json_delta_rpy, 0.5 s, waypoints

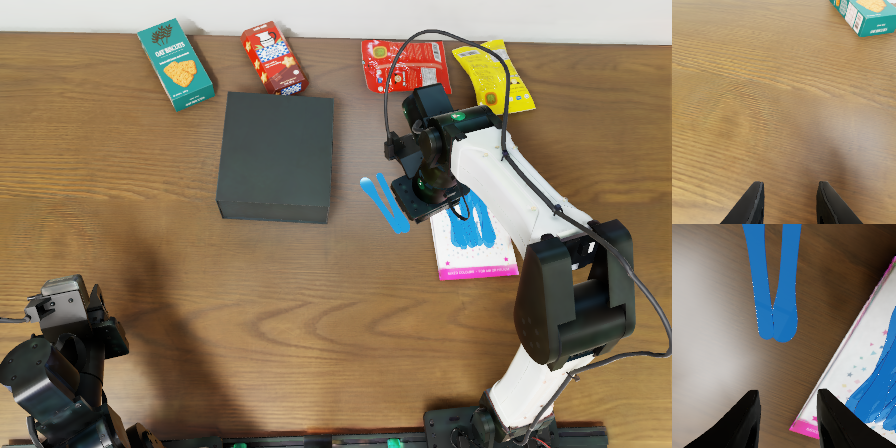R 341 -180 88, 0 3 -100, 37 -93 -3, 28. L 234 311 141, 88 10 -46, 12 -99 1, 25. Camera 31 45 924, 33 -10 -94, -11 -99 7

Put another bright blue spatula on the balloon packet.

{"right": {"position": {"x": 6.0, "y": 23.5, "z": -13.4}, "rotation": {"roll": -1.8, "pitch": 0.8, "yaw": 3.2}}, "left": {"position": {"x": 0.0, "y": -0.2, "z": 0.0}, "rotation": {"roll": -0.1, "pitch": 0.0, "yaw": -0.1}}}
